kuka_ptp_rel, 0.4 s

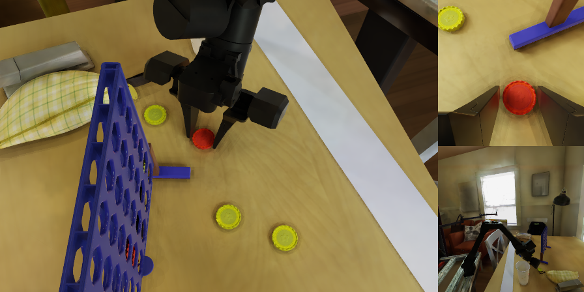R joints -6 121 68 -5 -16 -24, 474 -1 14, 53 22 -82, 39 -92 0, 36. Camera 645 225 532, -30 -34 -89, -75 67 0

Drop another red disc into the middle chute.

PTP_REL {A1 0.22, A2 0.05, A3 0.04, A4 0.12, A5 0.12, A6 0.13}
GRIP(25.3)
